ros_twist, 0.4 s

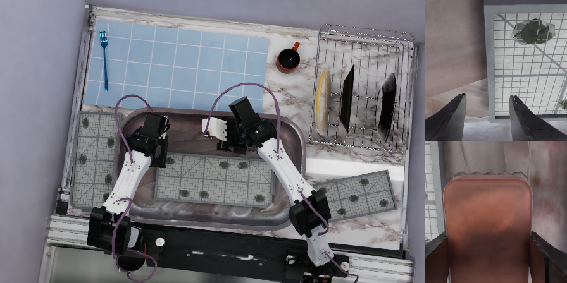R 356 28 92, -5 53 -85, 100 6 -2, 52. L 255 257 79, 7 -1 -100, 5 -100 1, 33. Camera 148 55 1505, 14 2 -99, 13 -99 0

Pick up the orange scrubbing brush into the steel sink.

right_twist: {linear: {x: 0.005, y: 0.001, z: -0.073}, angular: {x: 0.00, y: 0.00, z: 0.00}}
right_gripper: {position: 0.011}
left_twist: {linear: {x: 0.000, y: 0.000, z: 0.000}, angular: {x: 0.00, y: 0.00, z: 0.00}}
left_gripper: {position: 0.034}
